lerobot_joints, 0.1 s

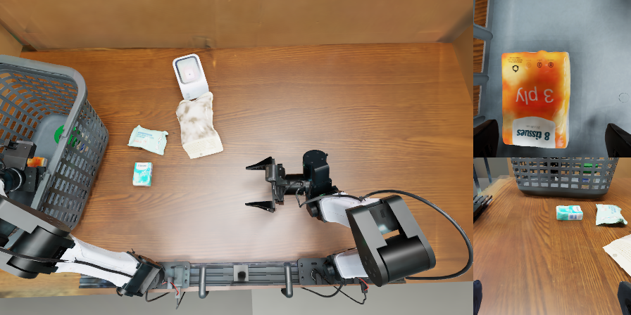R joints 15 94 20 42 -69 -30, 227 -22 109, 5 98 -18, 100 -5 -2, 97. L joints 57 115 84 -37 14 61, 288 606 75, 39 17 -91, -6 -98 -21, 68. Camera 52 18 902, 31 -1 -95, -2 -100 0
{"right_j1.pos": 15.2, "right_j2.pos": 94.3, "right_j3.pos": 20.2, "right_j4.pos": 42.2, "right_j5.pos": -69.0, "right_j6.pos": -29.8, "right_grip.pos": 97, "left_j1.pos": 56.9, "left_j2.pos": 115.4, "left_j3.pos": 83.7, "left_j4.pos": -37.4, "left_j5.pos": 13.7, "left_j6.pos": 61.2, "left_grip.pos": 68}

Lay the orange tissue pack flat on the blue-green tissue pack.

{"right_j1.pos": 15.2, "right_j2.pos": 94.3, "right_j3.pos": 20.2, "right_j4.pos": 42.2, "right_j5.pos": -69.0, "right_j6.pos": -29.8, "right_grip.pos": 97, "left_j1.pos": 58.6, "left_j2.pos": 115.0, "left_j3.pos": 84.4, "left_j4.pos": -37.9, "left_j5.pos": 17.2, "left_j6.pos": 61.8, "left_grip.pos": 69}
